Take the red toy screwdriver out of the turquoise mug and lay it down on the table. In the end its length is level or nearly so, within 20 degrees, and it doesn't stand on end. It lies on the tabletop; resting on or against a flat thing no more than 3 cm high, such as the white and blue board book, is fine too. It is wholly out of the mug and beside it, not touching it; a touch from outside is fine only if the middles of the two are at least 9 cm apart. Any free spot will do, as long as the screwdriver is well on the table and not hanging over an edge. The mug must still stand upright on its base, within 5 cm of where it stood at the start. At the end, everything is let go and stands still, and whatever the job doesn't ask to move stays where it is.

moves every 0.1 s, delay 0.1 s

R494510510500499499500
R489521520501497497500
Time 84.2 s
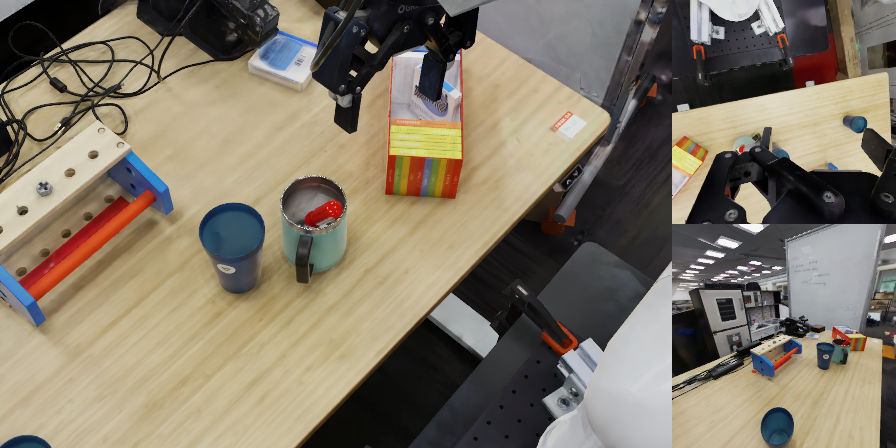C557 R514649369491595470422475443089e601579304

R481536535501495496500
R476547546501493494500
R473554553501492492500
R472556556501492492500
R471555558501492492486
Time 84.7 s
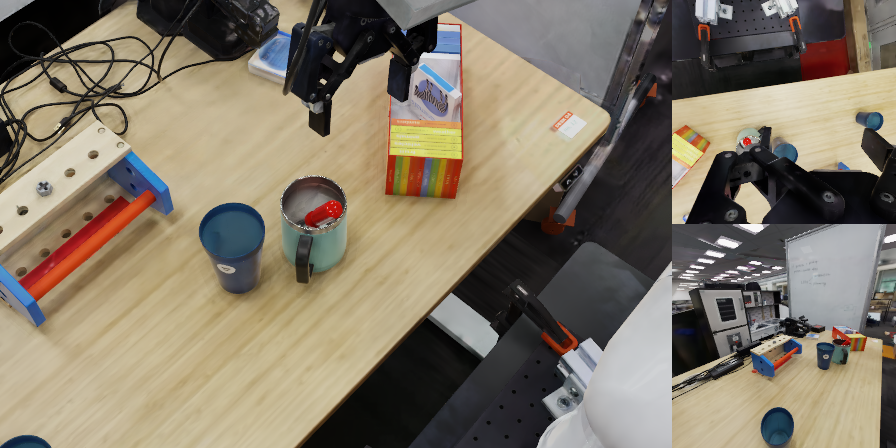C557 R507665381498596472424480438089e589575315

R470554558501491492486
R471555557501491492474
R471556556501491492483
R472558555501491492471
R472560554501491492479
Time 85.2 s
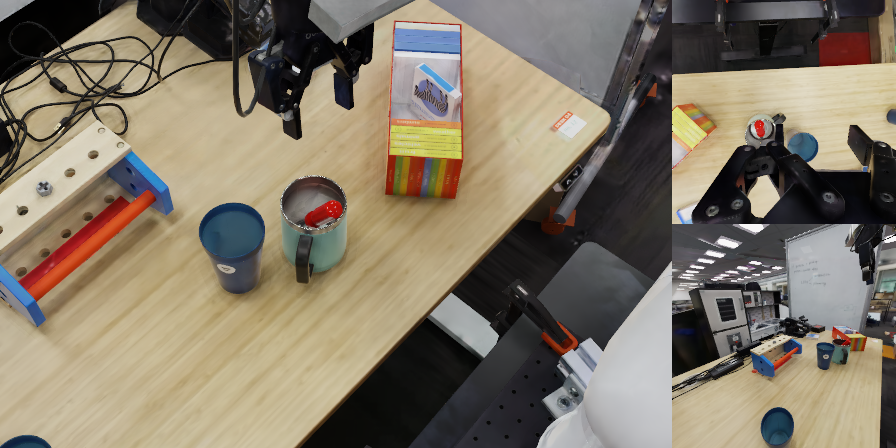C557 R498686399508596473428487432058e567574334

R474562552502491492476
R475564551502491492485
R477567547502491492488
R479569544502491492495
R483567538502492493500
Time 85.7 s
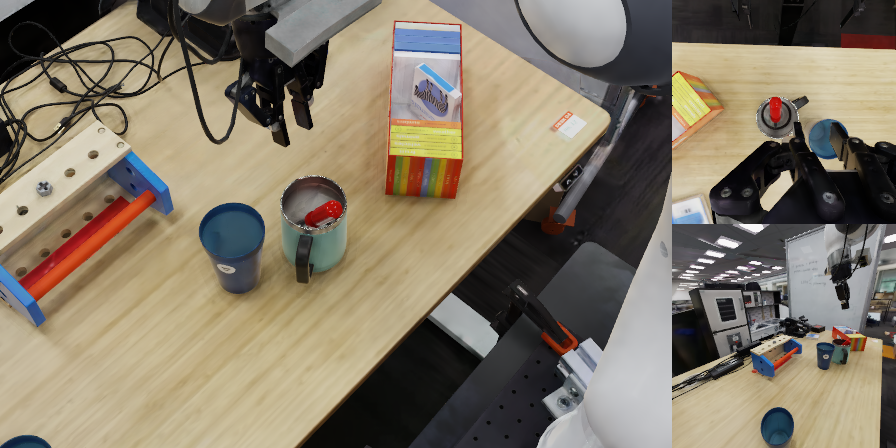C557 R491710413518595476433494426034e547583352

R487565532502492493500
R491556524502493494500
R494548519502494496500
R496535514501496497500
R497524511501497498500
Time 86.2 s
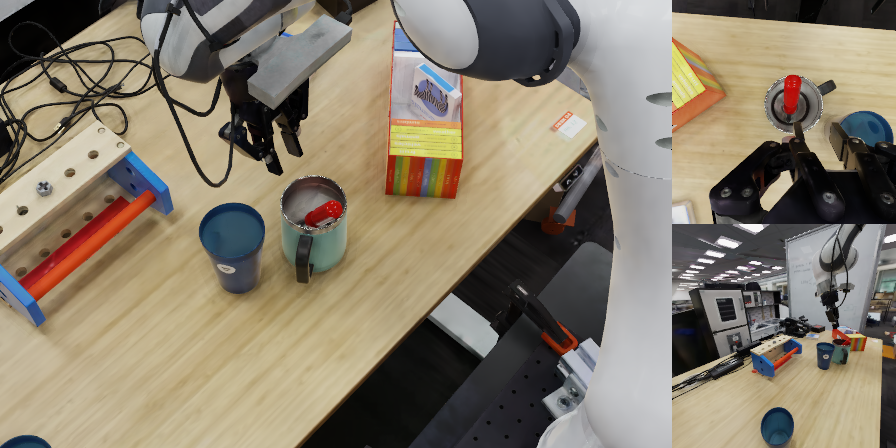C557 R489731419525594477437498423034e535593362

R498512510501497499500
R497504509502497500500
R498499508502497500500
R498497508
R499497507
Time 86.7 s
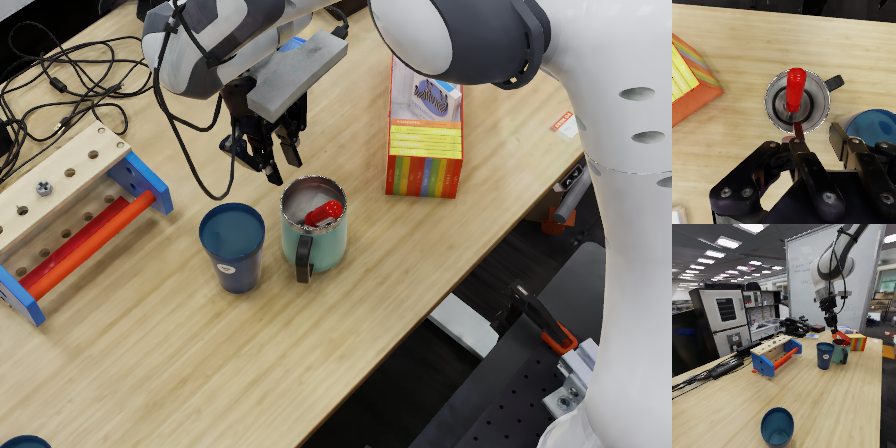C557 R489736420526594477437499422034e532597364

R499497507
R499498506
R499499504
hold
hold
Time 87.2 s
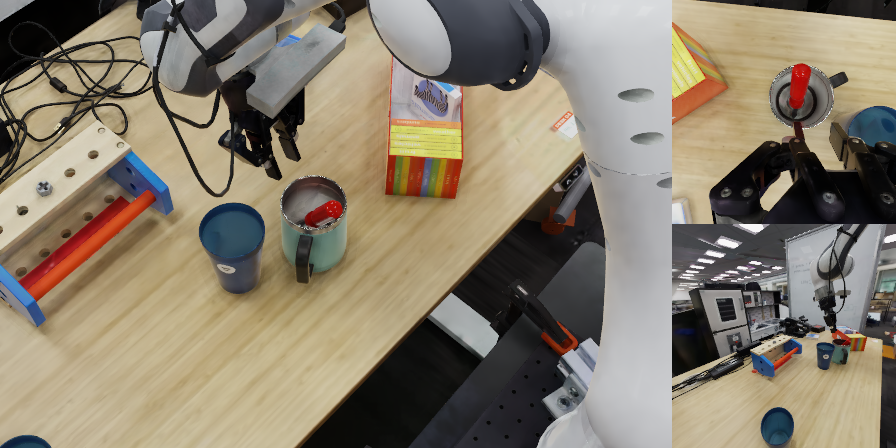C557 R489735422527594479439500421034e532597364

hold
hold
hold
hold
hold
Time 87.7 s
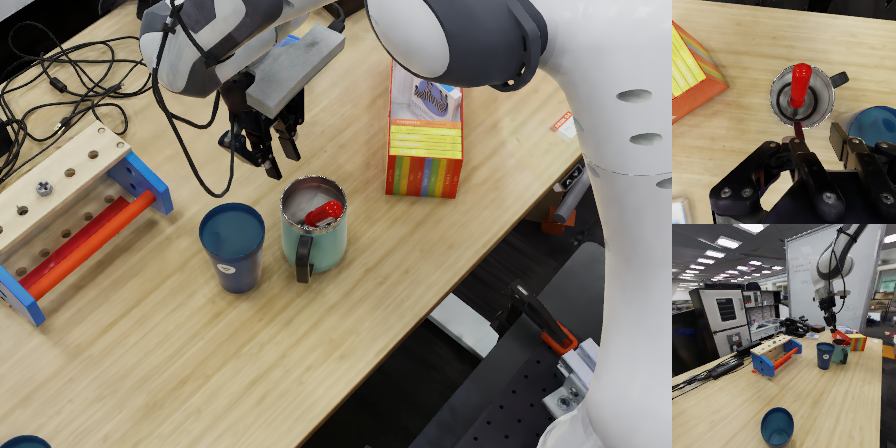C557 R489735422527594479439500421034e532597364

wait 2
R508504496500501500500
R516508494500502500500
R523515490500504500500
R527520488500505500500
R525525486500505501500
R522528485500505501500
R517529485500504502500
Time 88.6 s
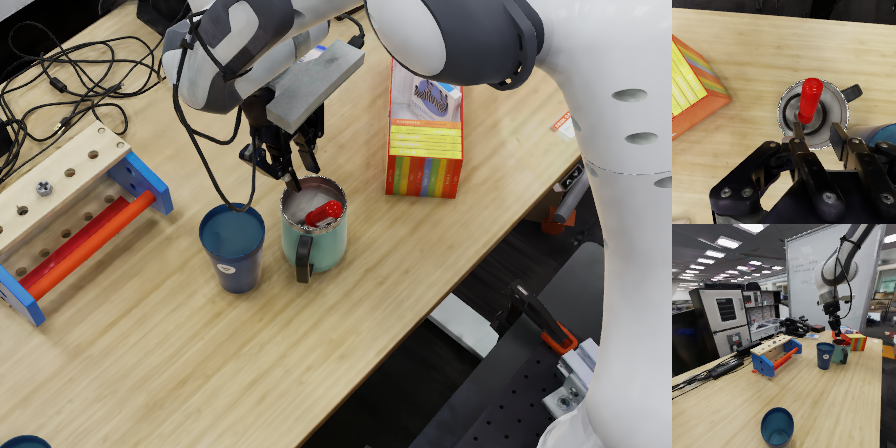C557 R496741420528594479438501422034e531598365

R513529486500504502500
R509527487500504502500
R507524488499504502500
R505520489499504502500
R504517490499504502500
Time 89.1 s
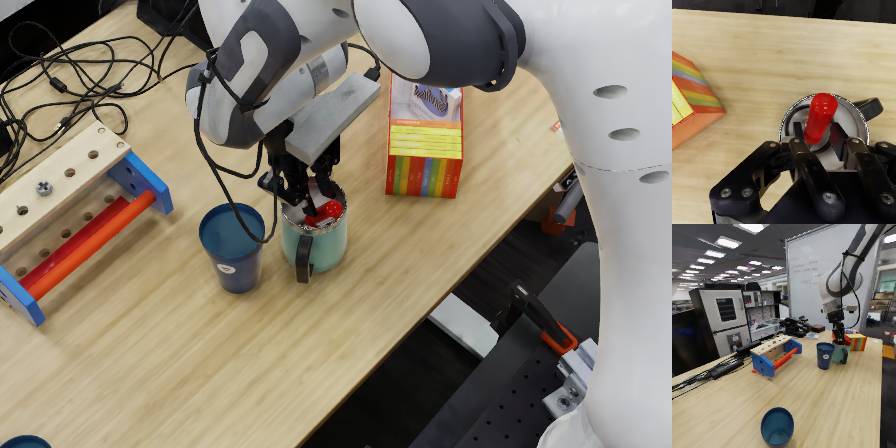C557 R501752417529593479437502422034e530601367

R502513490500504503500
R502510491500503503500
R501506491500503503466
R500504491499503503466
R500502492499504503469
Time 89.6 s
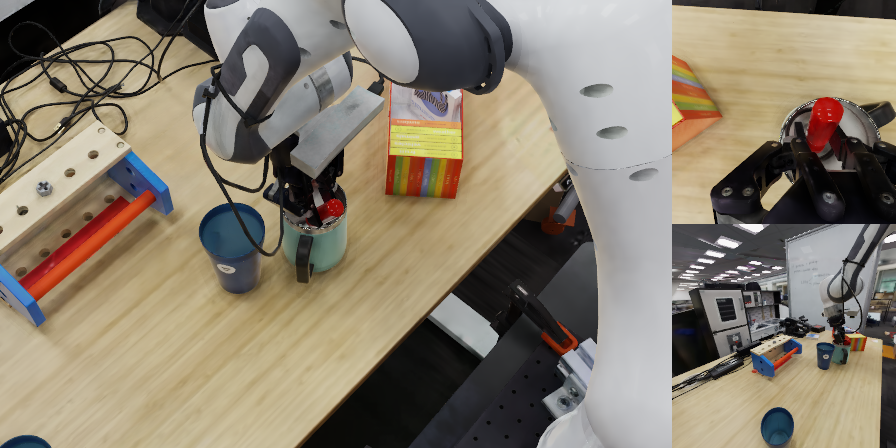C557 R502756417528594479437502422025e528603368

R499501492499504503476
R499501492499503503476
R499501492499503502476
R502495489499503502490
R504488487
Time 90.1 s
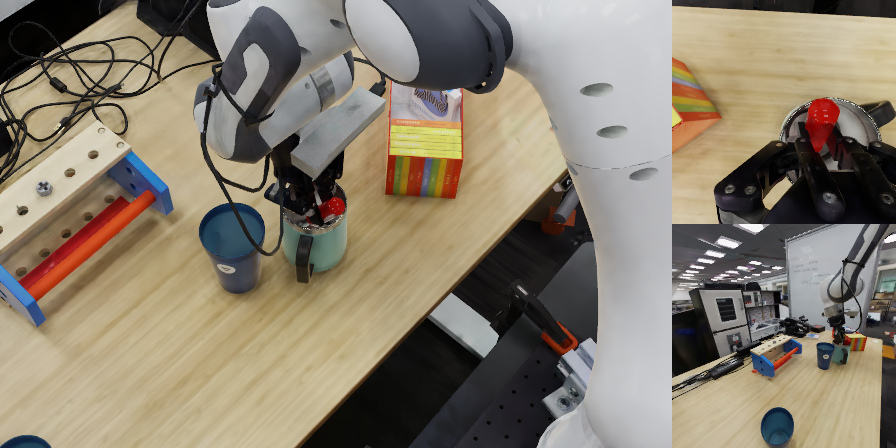C557 R502756417527594479436501423025e529602368

R509475483498502501490
R512462480
R513445480
R514432481
R514423484
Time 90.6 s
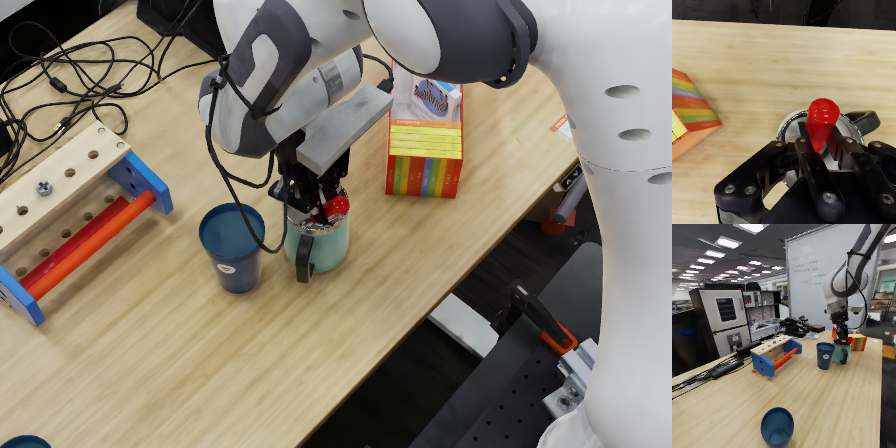C557 R503749414526594478435500424025e532597365

R514420487
R514430490
R513441492501500499490
R512461493
R511477493
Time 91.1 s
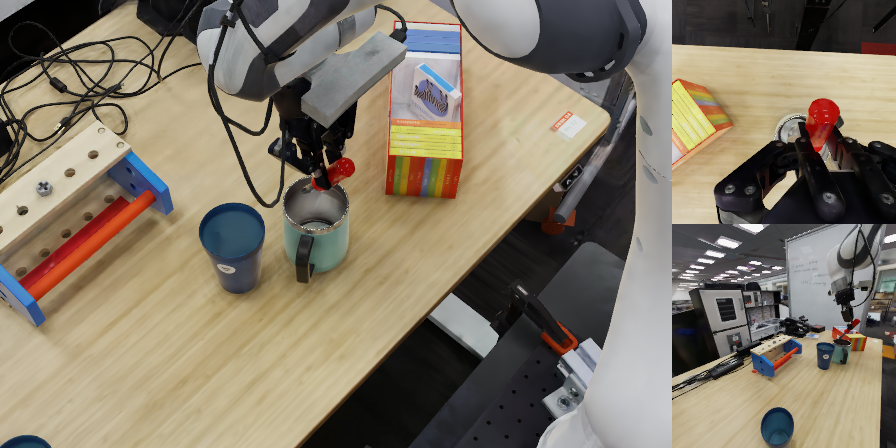C557 R504725412523594477435498424025e543585356

R511488494
R510493495500500497490
R507494496
R504494498
R501494499
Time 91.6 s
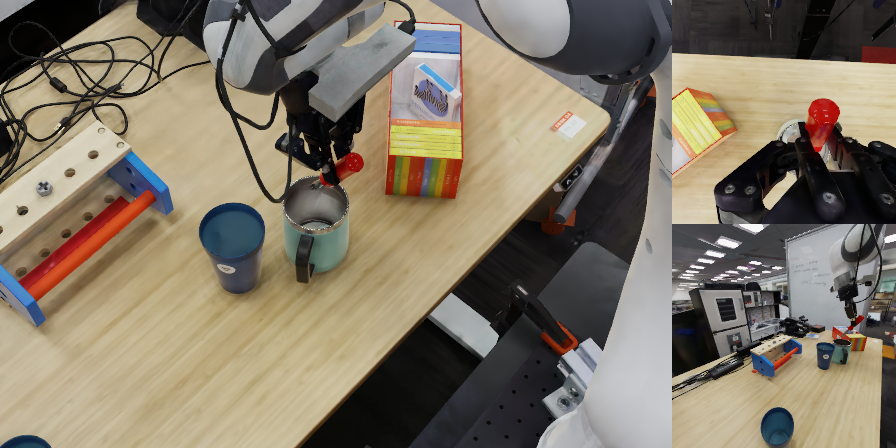C557 R506724411525594477435499424025e546583354

R500496500
hold
hold
hold
hold
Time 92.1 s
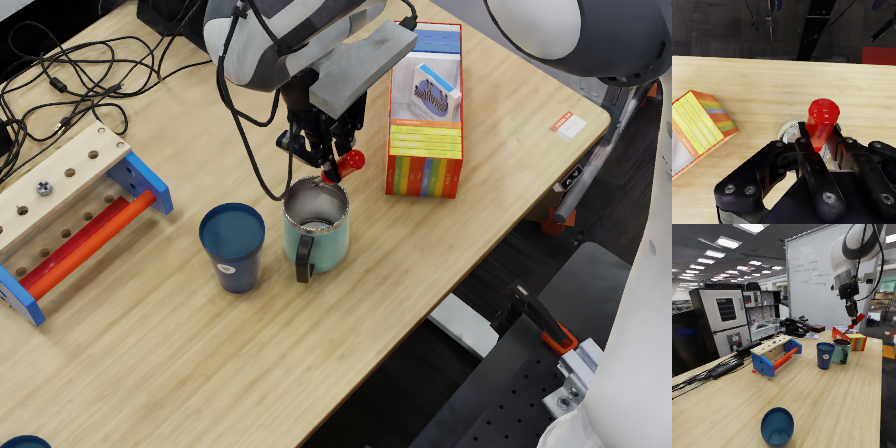C557 R507722410526594477434500424024e547583353

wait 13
R492501510502498503490
R485500519503495507490
R477500531505492511490
R471500539505490515490
R473501537504492514490
R471502539504492515490
R469503540504491516490
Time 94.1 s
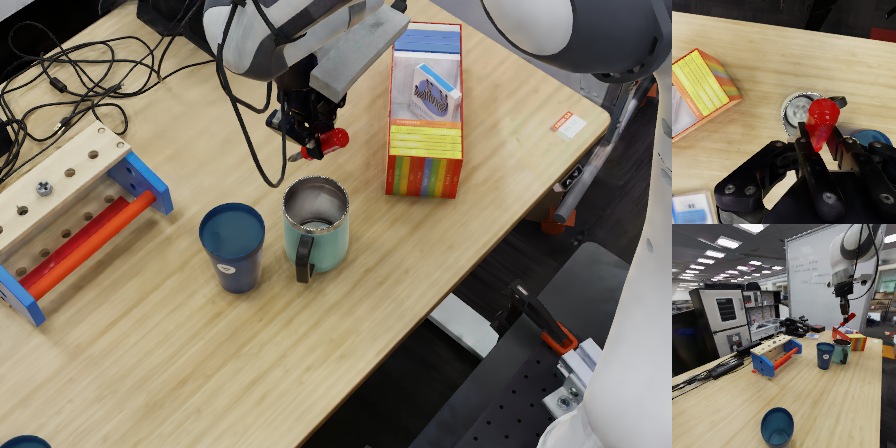C557 R500721421515598486442497418024e546584355

R467504539504491516490
R465505540504490517490
R464507541504490517490
R465507540504490516490
R465510541504490517490
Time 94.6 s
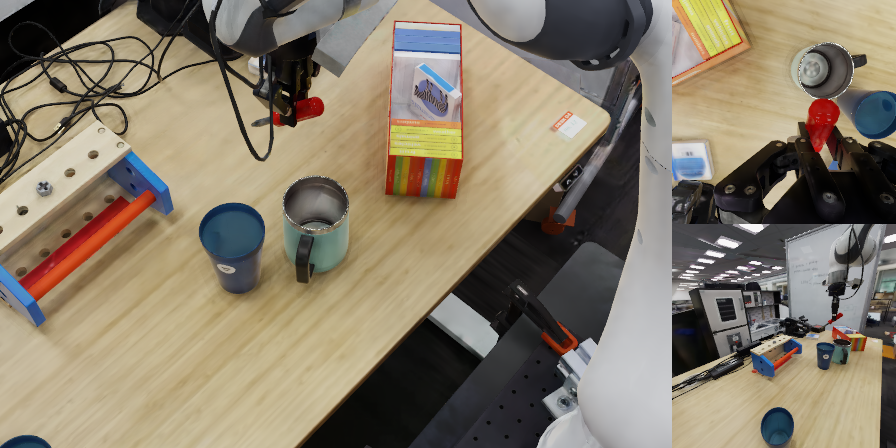C557 R490722435498600493454493412024e545587360

R464511542505490517490
R466512541505491517490
R466516541505490517490
R466519542505490518490
R467519540505491517490
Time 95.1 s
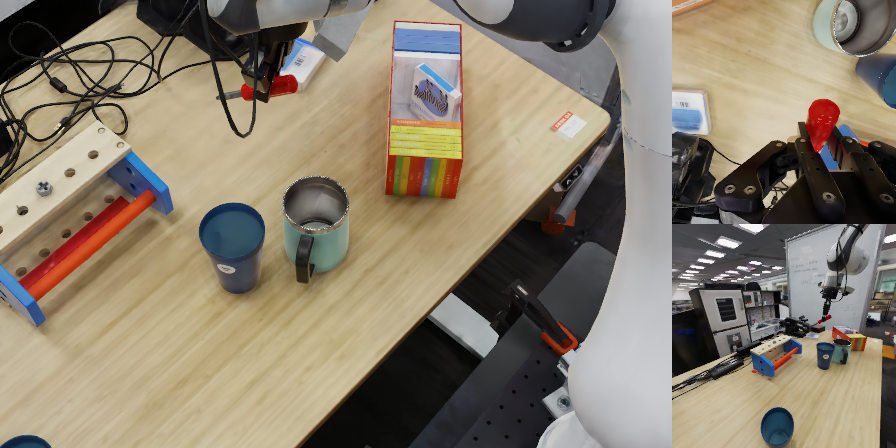C557 R480727447481598498466491406024e544593369

R468524540505491517490
R469528539506490518490
R470528537506491518490
R473533535506491518490
R475537533506491519490
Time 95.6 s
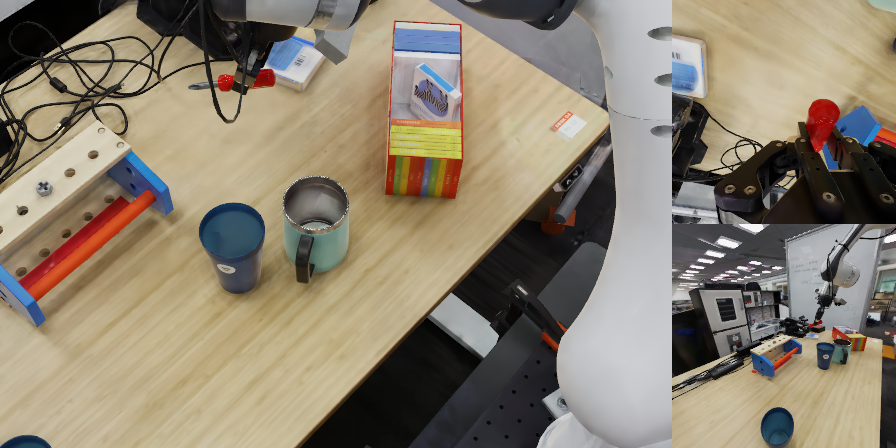C557 R472736458464593500480492402024e545604381

R476536531506492518490
R479539528506492519490
R480541527507492519490
R483534524506494517490
R485536523506495516490
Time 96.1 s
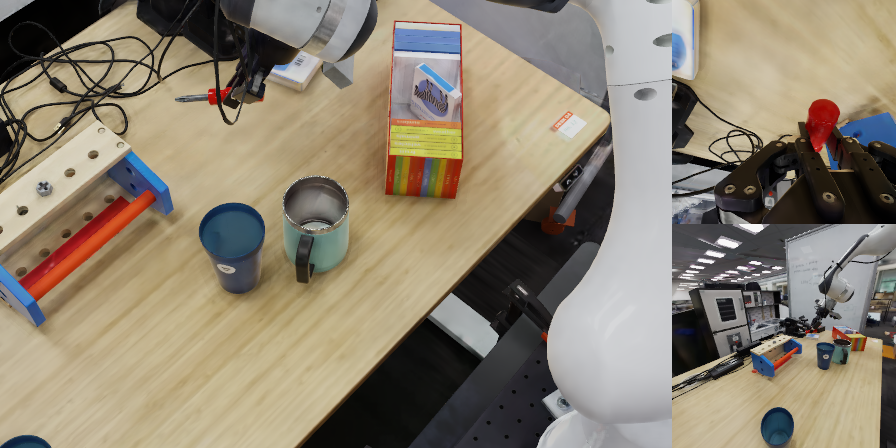C557 R467752463448585499495495400024e552620394

R486538522506496515490
R487526519505498512490
R488527518504500509490
R489527518503502507490
R490525517503502505490
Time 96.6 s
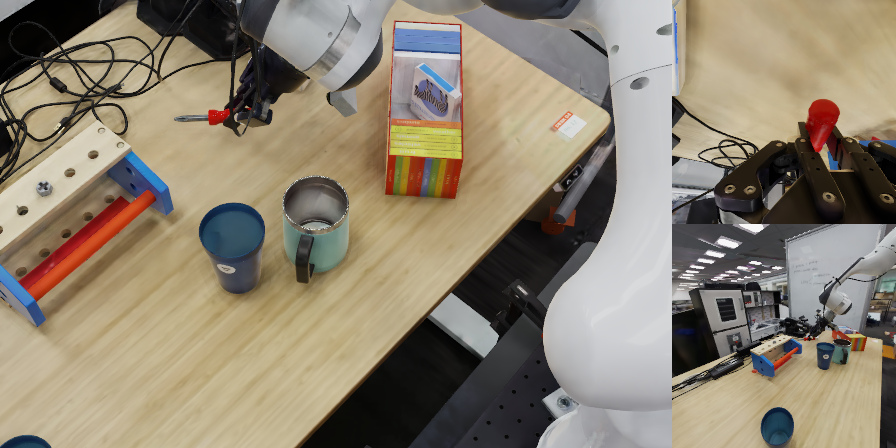C557 R466765465440580498501497400024e557635401

R491525515503503504490
R493521515503503503490
R493516514503502503490
R493508514503502503525
R494502513503502502525
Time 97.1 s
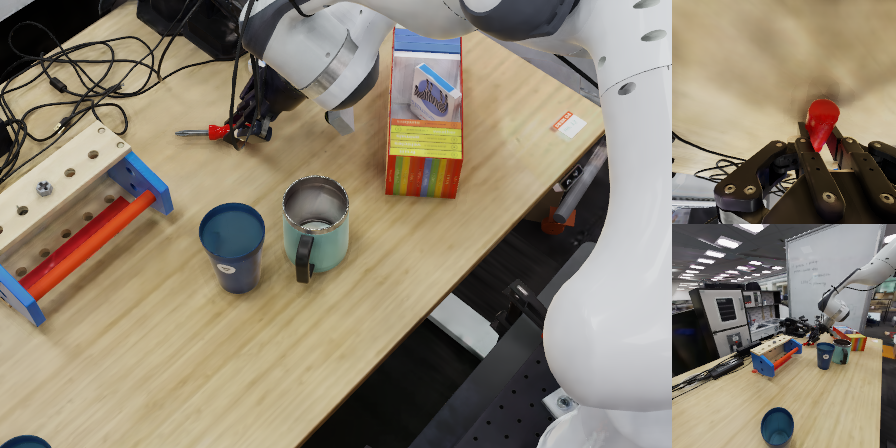C557 R465774466438579498500497400025e556643403

R494498513503502502525
R496498511503502502524
R496498511503502502516
R496497510503502502507
R500490509502501502508
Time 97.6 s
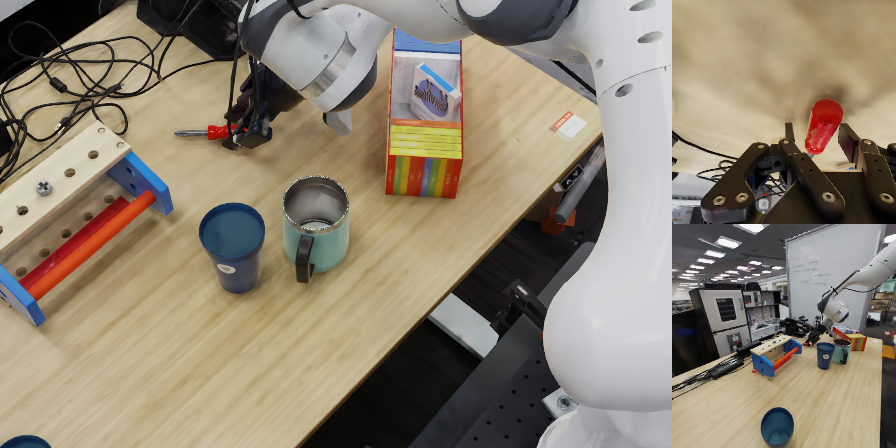C557 R464774468438578500499499400050e556645403

R504483506501501501508
R510468503500501501524
R515455501500500500518
R517440497500500500528
R519431491499499499519
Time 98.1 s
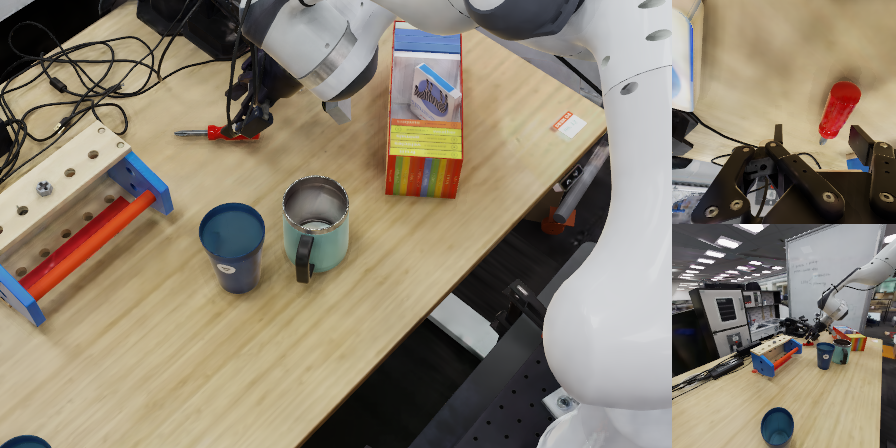C557 R464766473436577503497502400078e558641403

R519436486497499499511
R518446482496499498500
R516465480495499498500
R514480480495500498500
R512490481495500498500
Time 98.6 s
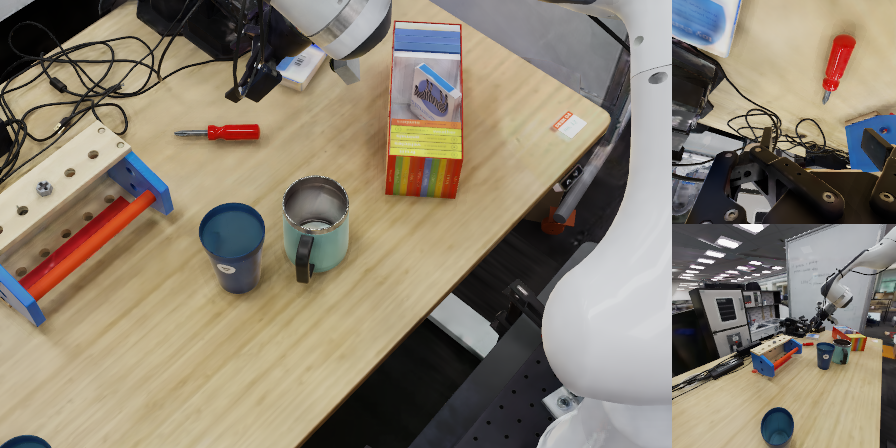C557 R466749473436577504498504400088e562629401

R511494482495500498500
R510494485496500498500
R510493487496501499500
R509493489496500499500
R507494492
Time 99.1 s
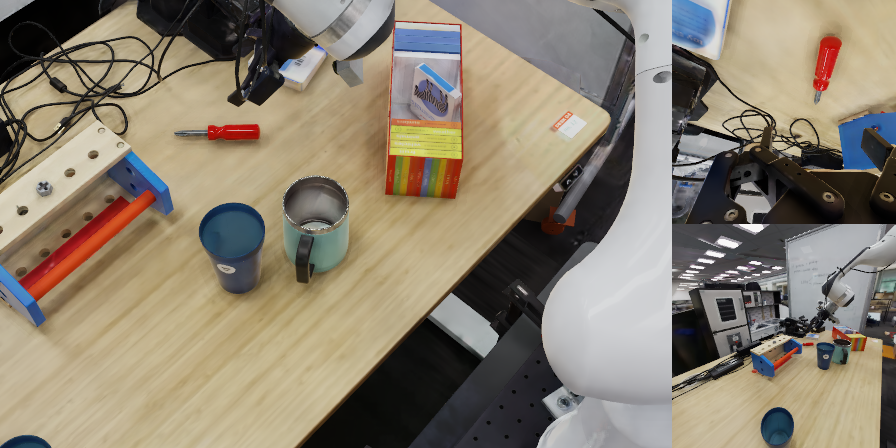C557 R468749470436577502498501400088e562626400

R505496495
R502499498
hold
R499503501
R498503502
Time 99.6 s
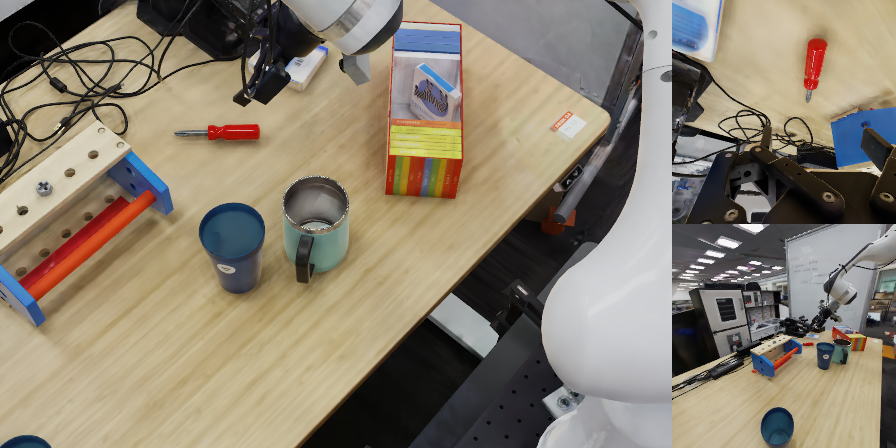C557 R469747469437577500499499400088e563623399

R498503502
R497502502
R497502502
R497501503
R498501503
R498501504
